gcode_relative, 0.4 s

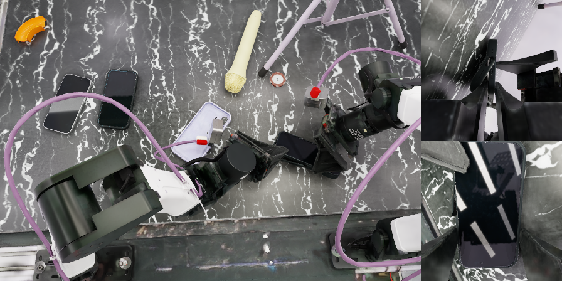R 203 -206 34, -6 66 -75, 80 -42 -43, 75. L 215 -118 38, 57 -66 -49, 47 -22 86, 8. Camera -5 35 798, 32 -1 -95, -5 -100 -1

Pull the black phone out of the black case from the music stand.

T1 G91 G1 X0.4 Y-0.4 Z0.0 A0.0 B0.0 C0.0 S34.8
T2 G91 G1 X7.9 Y-6.5 Z18.7 A1.5 B2.8 C-0.3 S0.0
